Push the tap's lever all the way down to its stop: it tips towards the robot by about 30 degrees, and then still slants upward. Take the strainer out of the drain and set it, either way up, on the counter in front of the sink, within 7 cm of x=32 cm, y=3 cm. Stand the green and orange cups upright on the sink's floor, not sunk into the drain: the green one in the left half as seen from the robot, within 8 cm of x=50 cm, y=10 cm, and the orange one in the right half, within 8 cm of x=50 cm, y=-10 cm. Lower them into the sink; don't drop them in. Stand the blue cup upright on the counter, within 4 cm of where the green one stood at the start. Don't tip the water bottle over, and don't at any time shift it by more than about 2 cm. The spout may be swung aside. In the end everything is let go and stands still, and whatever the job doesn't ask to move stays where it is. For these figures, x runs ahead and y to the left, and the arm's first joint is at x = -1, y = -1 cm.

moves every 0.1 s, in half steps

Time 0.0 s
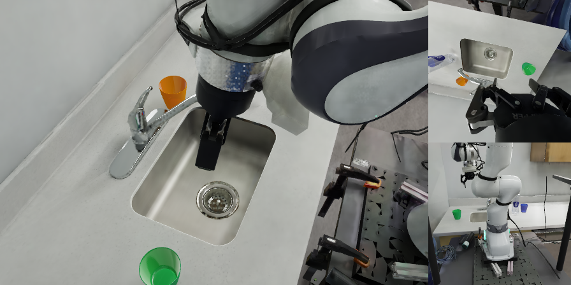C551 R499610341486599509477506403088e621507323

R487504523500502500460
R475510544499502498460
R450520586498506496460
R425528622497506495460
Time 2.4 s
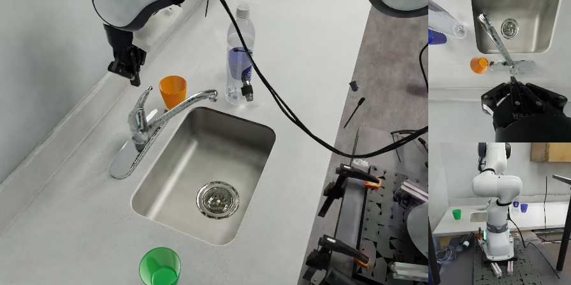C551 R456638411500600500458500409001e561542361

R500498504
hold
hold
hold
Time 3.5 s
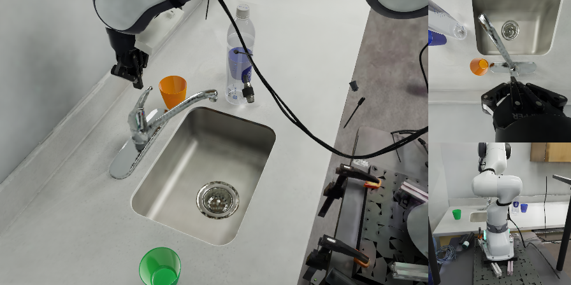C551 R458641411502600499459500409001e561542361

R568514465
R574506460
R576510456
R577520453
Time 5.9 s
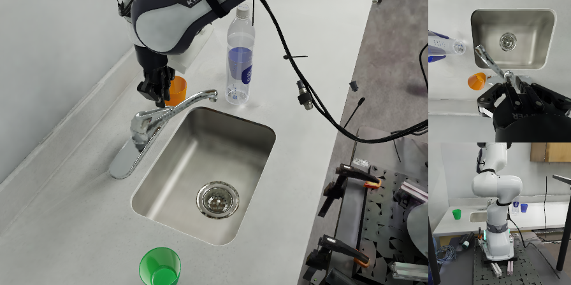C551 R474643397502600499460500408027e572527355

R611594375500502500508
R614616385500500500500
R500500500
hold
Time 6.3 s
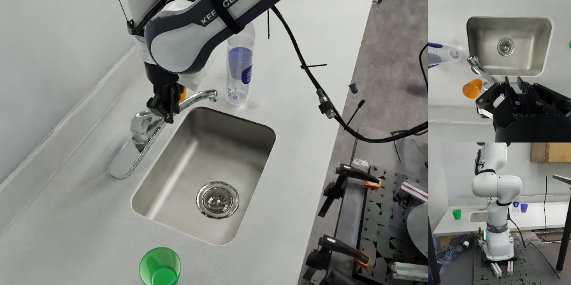C551 R477646392503600499461500408030e574525353

R489488505
R495492503
hold
hold
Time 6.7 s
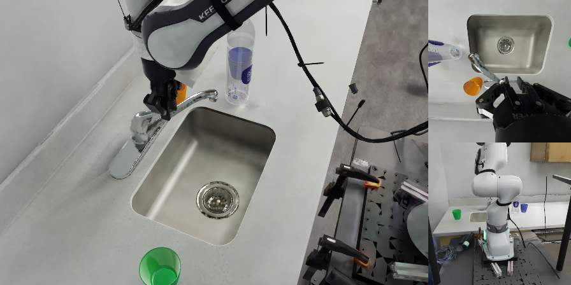C551 R476645393502600500461500408030e574525352

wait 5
R519496477
R535494455
R561532430500498500500
R579566414
R579614417500498500500
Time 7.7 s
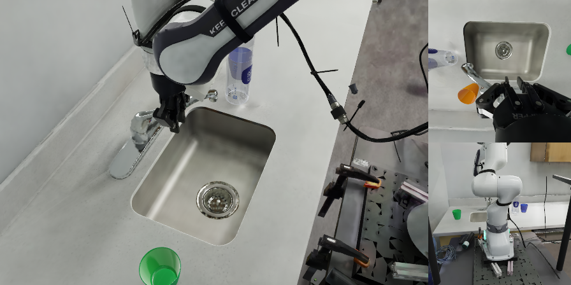C551 R483651386504600498462500407030e575524351

R572648427502498499500
R566672450501496497500
R560686469501494497500
R556692487503494496500
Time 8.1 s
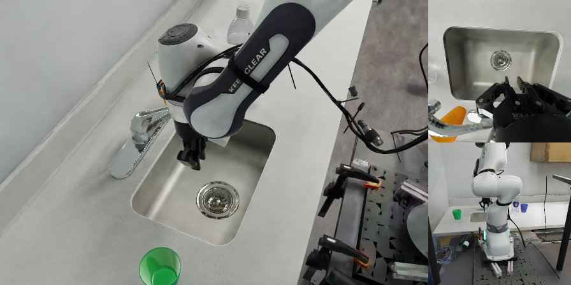C551 R493675377508600496464499407030e569529353

R553690498504494498500
R545680504504494498500
R540668504502494499500
R525634505503494501500
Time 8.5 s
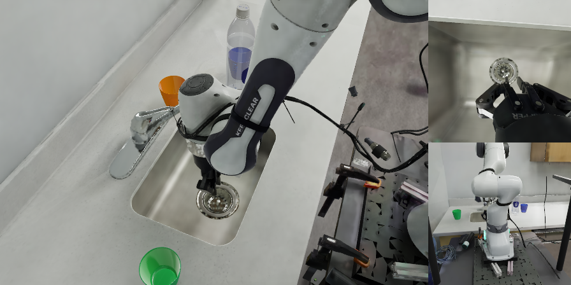C551 R503702376511599494465499406030e559542359

R511604508504494503500
R497570513505494504500
R493546513505494504500
R489524513505494504500
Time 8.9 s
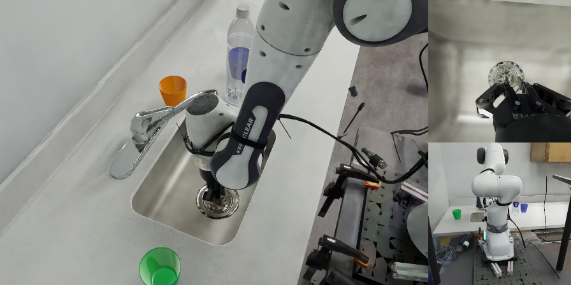C551 R505714377512599494465498406030e555551362

R488510508505494504500
R488502508505494504500
R490500507505494504500
R492500506505494504500
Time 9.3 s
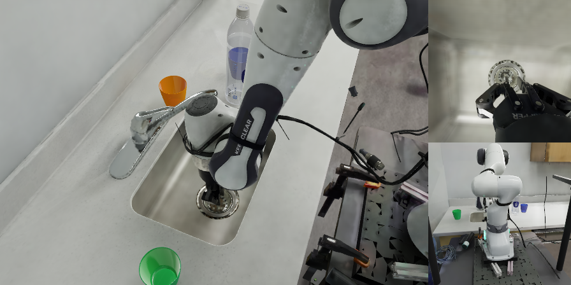C551 R504714377511599494466498406030e554552362

R494500505505494504500
R495500503504494503500
hold
hold
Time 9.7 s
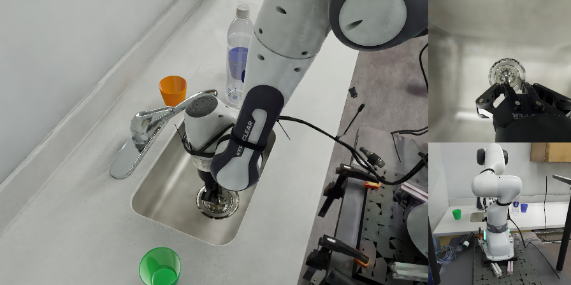C551 R504714378510599496468499405030e554552362

hold
hold
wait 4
R504520507
R506542515
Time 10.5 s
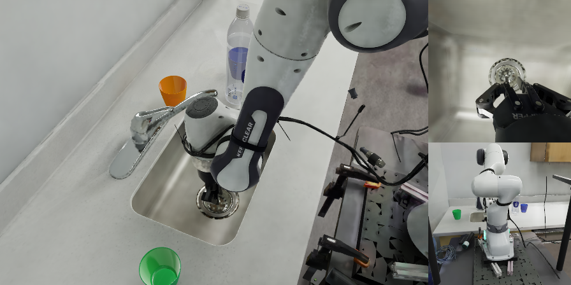C551 R504715378510599496469500405030e554553361

R505558518
R500568518
R494562514
R489552510
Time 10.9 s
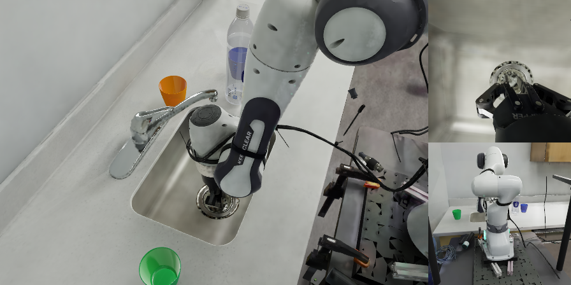C551 R506723379511599497469500405030e552559363

R487534509
R486520507
R487508509
R488504508
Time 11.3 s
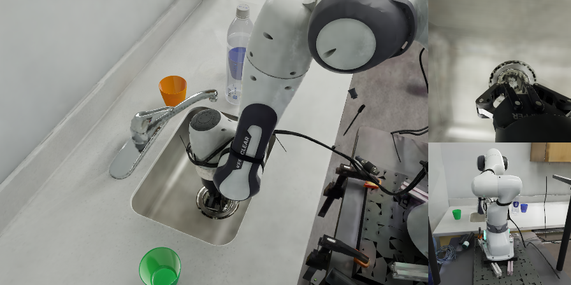C551 R506726380511599497469500405030e551562363

R490504507501500502470
R492504506501500502470
R493504504501502502474
R496504502500502500483
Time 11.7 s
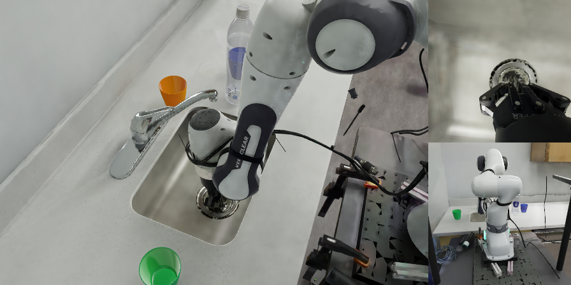C551 R505726380510599497469500405010e551562363

R498504501500502500490
R500506500500502500490
R500478496500502500490
R499452494
R498424483
R495396473
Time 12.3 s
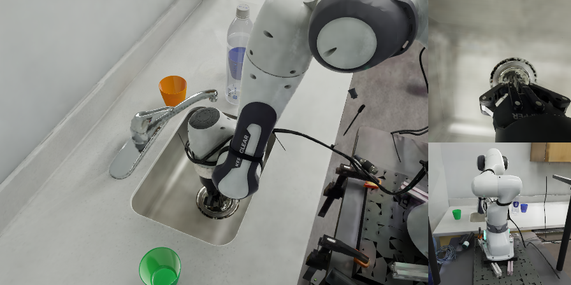C551 R504724381510600497469500405010e551561363

R497404472
R500422473
R514446475
R524468476497504495490
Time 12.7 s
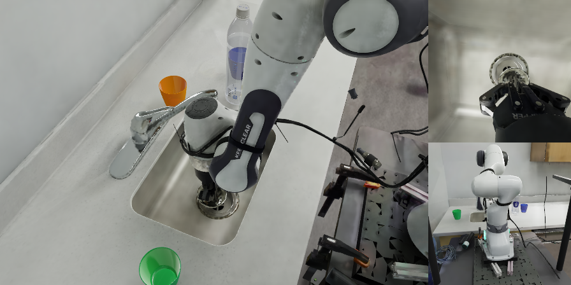C551 R501716380507600498470500405010e553554362

R525476478497504495490
R523478479497504495490
R517478485497502495490
R510480488
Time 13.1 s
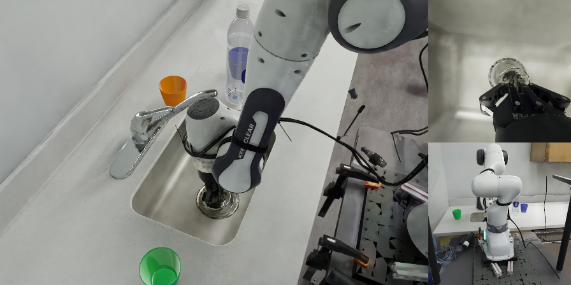C551 R504715378509600497469500405010e554552361

R504486495
R501494497
hold
R498506501
